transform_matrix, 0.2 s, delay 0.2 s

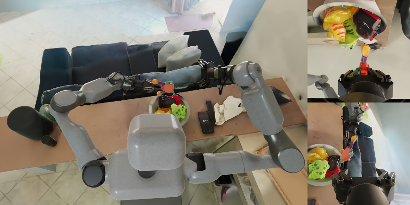R 462 -260 424, 53 49 -70, 79 1 61, 89. L 486 -107 245, -17 -97 -17, 98 -16 -7, 19. Camera -98 -22 1190, 46 -3 -89, -6 -100 0
right matrix: -0.300 0.794 0.528 0.462 0.874 0.008 0.485 -0.260 0.381 0.608 -0.697 0.424; gripper: 0.089
left matrix: -0.042 0.984 -0.172 0.486 0.178 -0.162 -0.971 -0.107 -0.983 -0.071 -0.169 0.245; gripper: 0.019

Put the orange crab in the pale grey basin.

right matrix: -0.300 0.794 0.528 0.462 0.874 0.008 0.485 -0.260 0.381 0.607 -0.697 0.424
left matrix: 0.082 0.922 -0.378 0.433 0.206 -0.387 -0.899 -0.081 -0.975 -0.005 -0.221 0.191; gripper: 0.000
